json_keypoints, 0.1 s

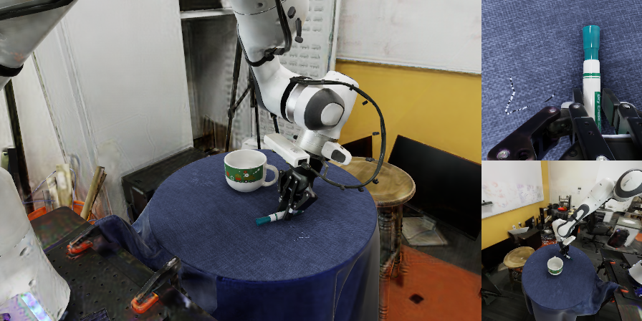R 533 -136 15, -34 19 -92, 47 88 1, 27. Camera -44 -475 501, 69 57 -46, 62 -78 -3
{"arm": {"points": [574.2, -158.3, 125.1, 522.1, -156.3, 14.5, 543.9, -114.9, 14.9]}}

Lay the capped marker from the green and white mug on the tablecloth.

{"arm": {"points": [574.3, -157.9, 128.0, 516.8, -164.0, 17.8, 547.8, -106.1, 18.0]}}
